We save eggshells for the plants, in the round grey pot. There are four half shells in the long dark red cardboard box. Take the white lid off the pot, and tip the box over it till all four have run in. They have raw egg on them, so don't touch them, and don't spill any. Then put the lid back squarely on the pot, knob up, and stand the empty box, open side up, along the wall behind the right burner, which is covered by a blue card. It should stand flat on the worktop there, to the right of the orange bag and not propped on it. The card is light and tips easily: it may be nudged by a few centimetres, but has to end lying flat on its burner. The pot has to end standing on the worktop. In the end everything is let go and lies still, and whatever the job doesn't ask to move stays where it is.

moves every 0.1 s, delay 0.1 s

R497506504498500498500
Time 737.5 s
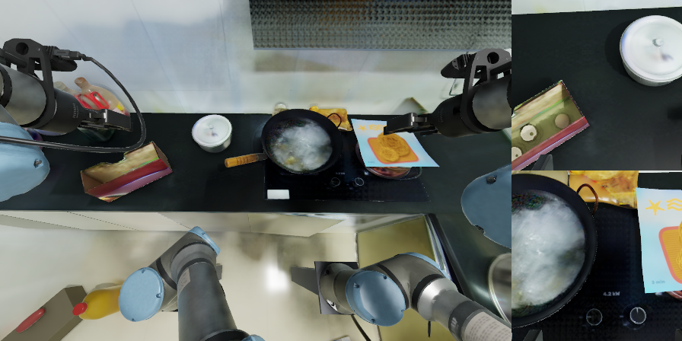C562 R597588326502589546600499498088 L414585325497588548600503501088

R489521513494499493500
R477541525488498486500
R464557533484496478500
R453563536484494471500
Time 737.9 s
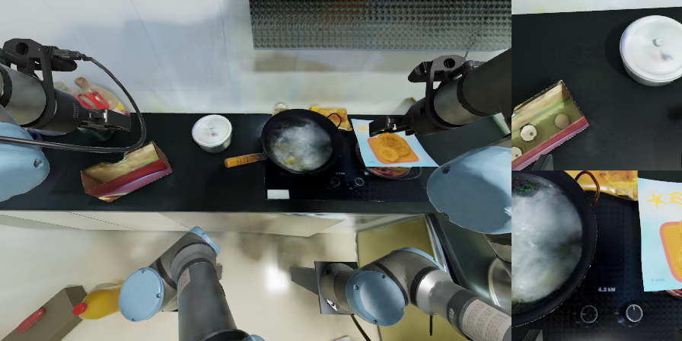C562 R590600333515592535599484501088 L414585325497588548600503501088

R444561535488491466500
R439553531494488465500
R439543525498487467500
R446532518501487474500
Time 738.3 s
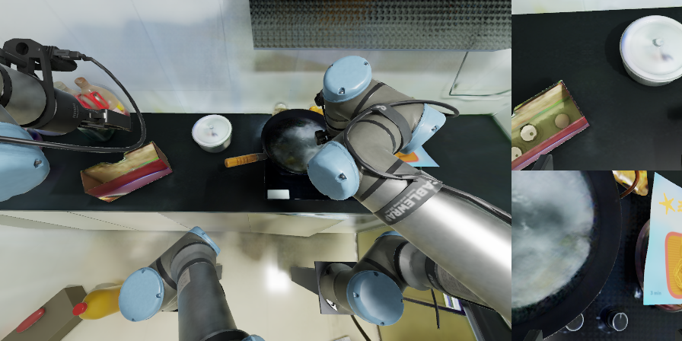C562 R569620344549582531582445516088 L414585325497588548600503501088

R463520511502491483500
R482508505501495493500
R496502501
hold
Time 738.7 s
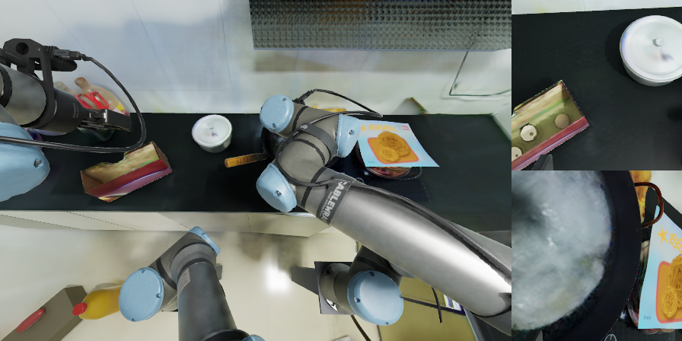C562 R560625347557574536572434522088 L414585325497588548600503501088

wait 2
R497500501
R489499505500502502500
R475499511500504505500
R460498518499506508500
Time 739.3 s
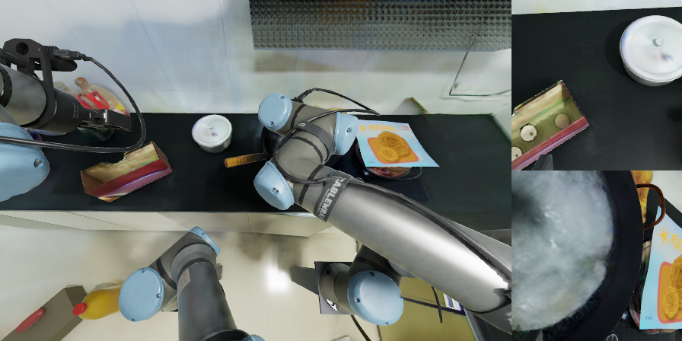C562 R557625348557575535573435521088 L414585325497588548600503501088

R448500525498507510500
R437501530498508511500
R428505534498509513500
R420509537497510514500
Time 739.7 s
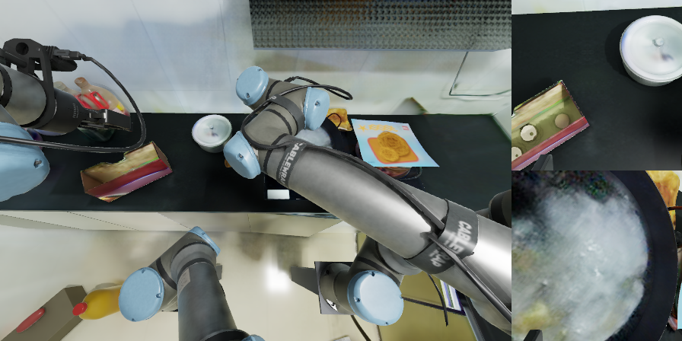C562 R534625358549583528583447514088 L414585325497588548600503501088

R415514540496511516500
R411518542496511516500
R410523543496511517500
R410528542496511516500
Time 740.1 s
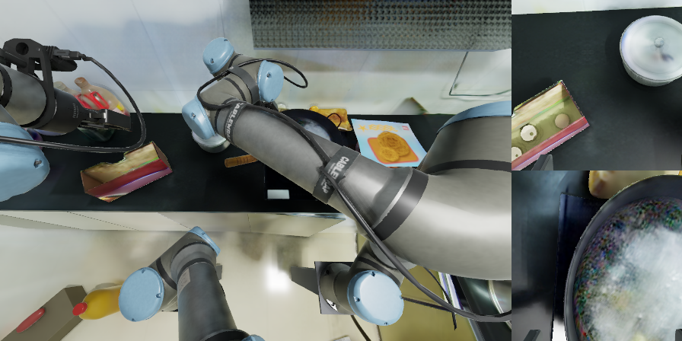C562 R502631373534593518594465504088 L414585325497588548600503501088

R414531540495511516500
R418534537495511515500
R425535534495510515500
R433535530495509513500
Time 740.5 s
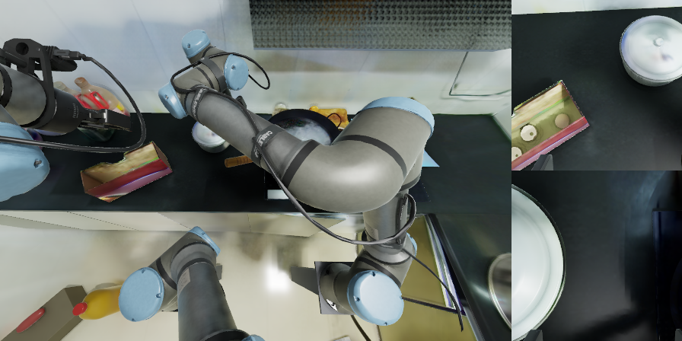C562 R472643386517598508598484493088 L414585325497588548600503501088

R442533525495508512500
R451530521496507510500
R461526516497505509500
R472519512498504506500
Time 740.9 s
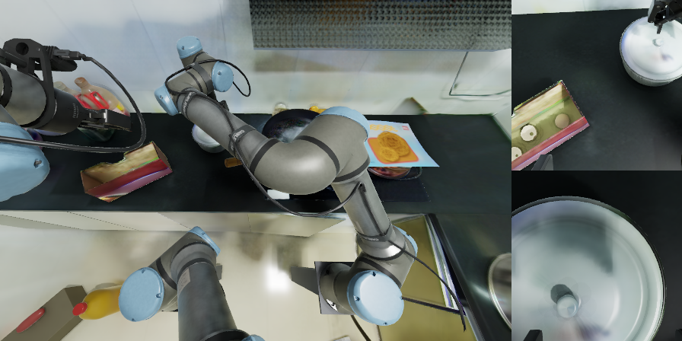C562 R454652394505600502599496485088 L414585325497588548600503501088

R484512506498502504500
R493505503
R498502500
hold
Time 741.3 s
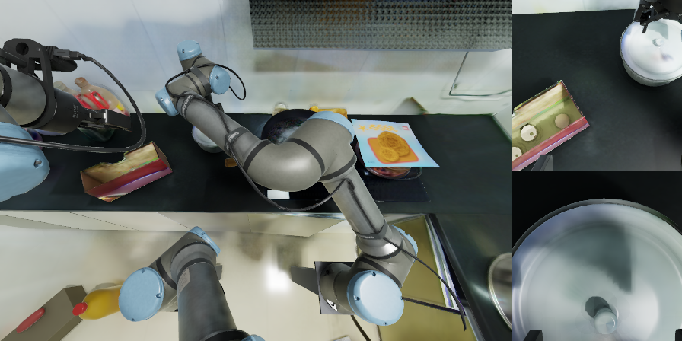C562 R448656396500600500598500482088 L414585325497588548600503501088

hold
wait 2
R499509499
R498523497
R497528496
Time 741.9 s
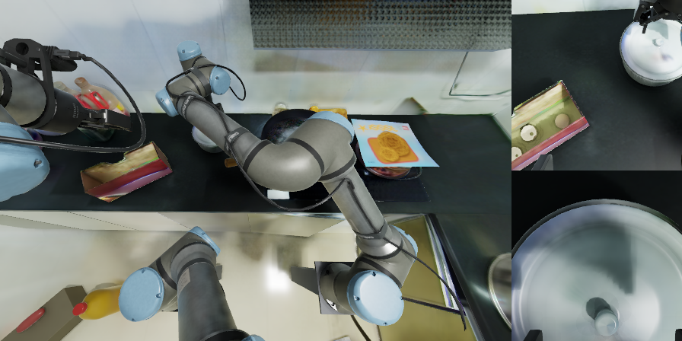C562 R448659396500600500598500482088 L414585325497588548600503501088

R498518497
R499505499
hold
hold
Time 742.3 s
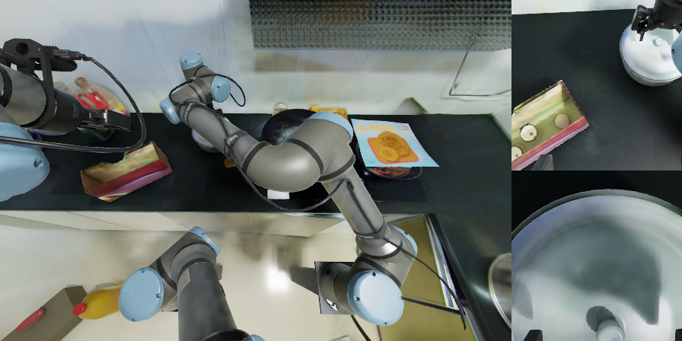C562 R448664395500600500598500482088 L414585325497588548600503501088

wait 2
R500500500500500500460
R500501500500500500460
R500501500500500500460
R500501500500500500460
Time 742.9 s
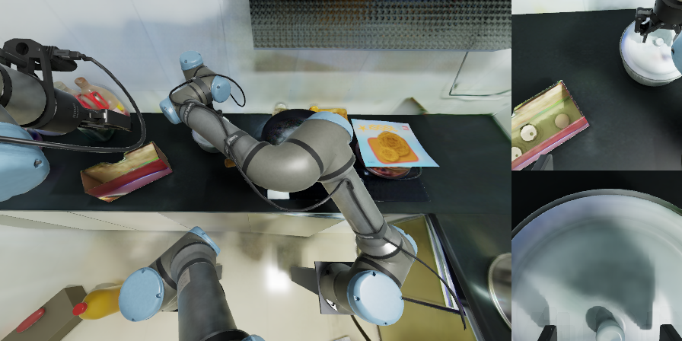C562 R448664395500600500598500482056 L414585325497588548600503501088

R500501500500500500460
R500501500500500500460
R500502500500500500464
R500501500500500500479
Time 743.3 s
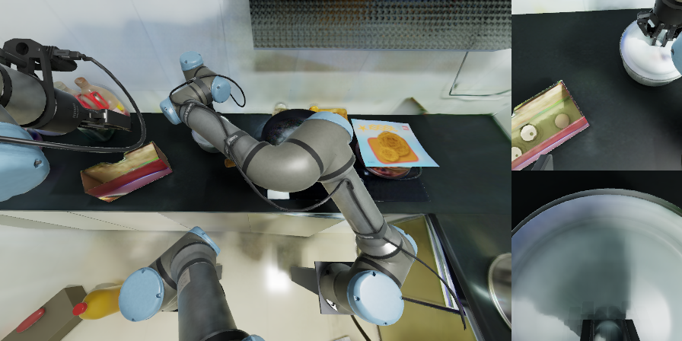C562 R448664395500600500598500482022 L414585325497588548600503501088

R500502500500500500479
R500502499500500500479
R500496499
R501491499
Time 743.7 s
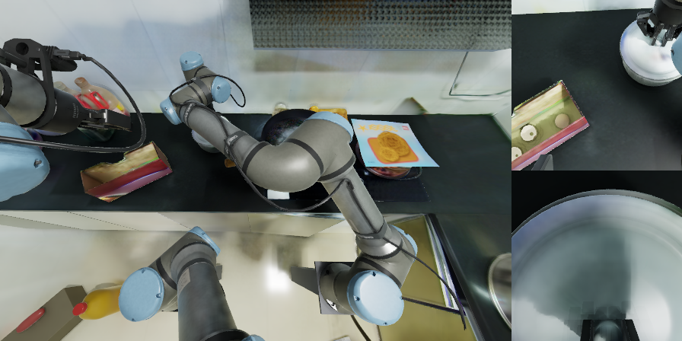C562 R448664395500600500598501482022 L414585325497588548600503501088

R507476496
R513463495
R526453489505500500490
R535454487510500500490
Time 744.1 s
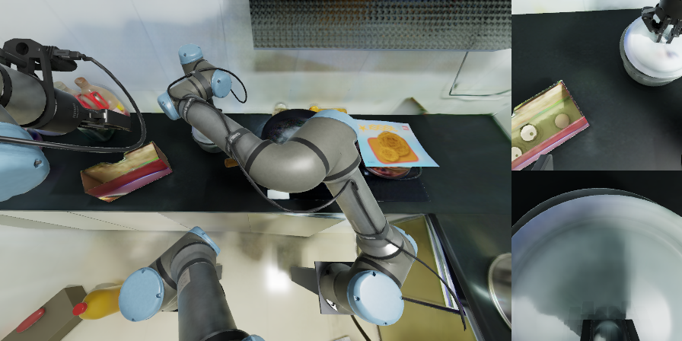C562 R452654393500600501598500483022 L414585325497588548600503501088

R543456483516500500490
R543457483519500501490
R545460481521500501490
R545460482521500501490
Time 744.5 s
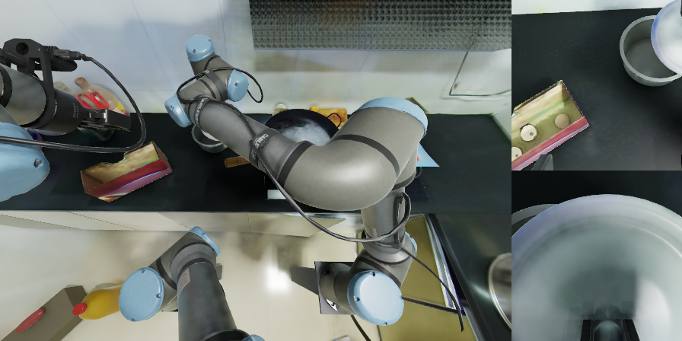C562 R468640387500597522598504483022 L414585325497588548600503501088

R546461481520500500490
R546461482520500500490
R545463482520499500490
R544464483520499501490
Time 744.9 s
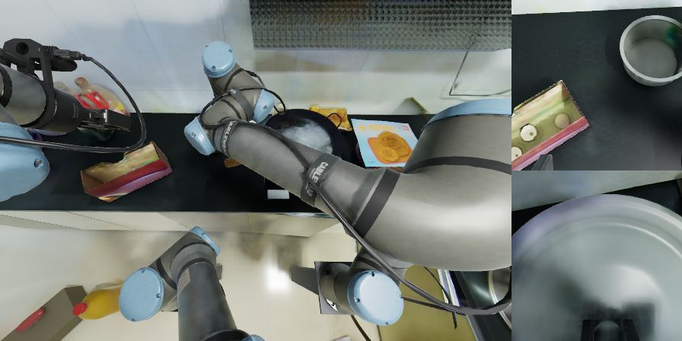C562 R484627380499589546599509485022 L414585325497588548600503501088

R533472487515500501490
R523480491510500501490
R510490496504500500490
R505495498
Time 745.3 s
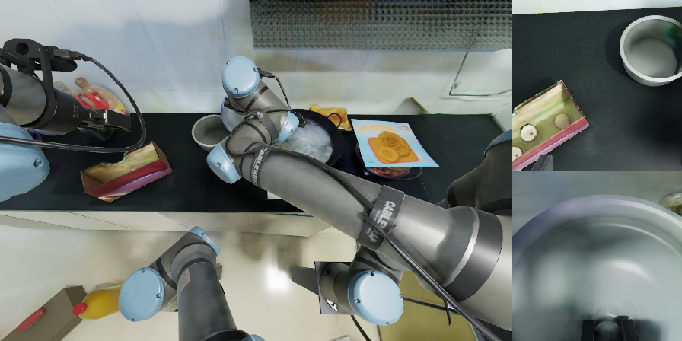C562 R493620377498581558598511487022 L414585325497588548600503501088

R500497500
R500497500
R500497500
R500498500
R500498500
hold
L499501501
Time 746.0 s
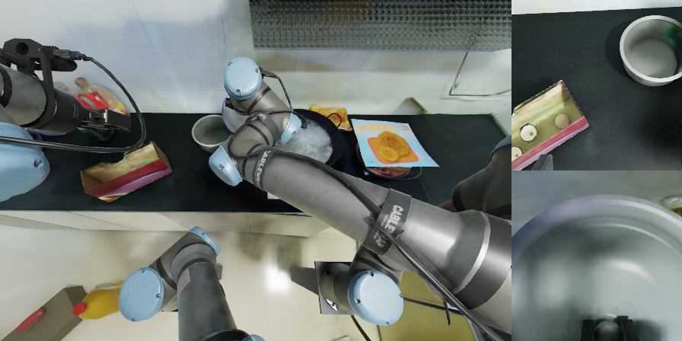C562 R494619376498581559599511487022 L414585325497588548600503501088

L496504502499502500500
L491510505498505501500
L485516508497508501500
L480520510496511501500
